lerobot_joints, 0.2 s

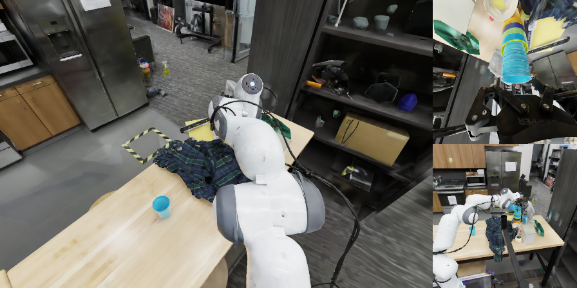R joints -43 32 -12 -79 13 157 -9, 542 -689 332, 44 -56 -70, 78 62 0, 88. Camera 142 37 904, 40 -56 -73, -80 -59 1
{"j1.pos": -42.7, "j2.pos": 32.2, "j3.pos": -11.6, "j4.pos": -78.6, "j5.pos": 13.4, "j6.pos": 156.6, "j7.pos": -8.6, "grip.pos": 99}

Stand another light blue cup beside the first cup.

{"j1.pos": -43.0, "j2.pos": 32.4, "j3.pos": -11.4, "j4.pos": -78.2, "j5.pos": 13.4, "j6.pos": 156.2, "j7.pos": -8.8, "grip.pos": 100}
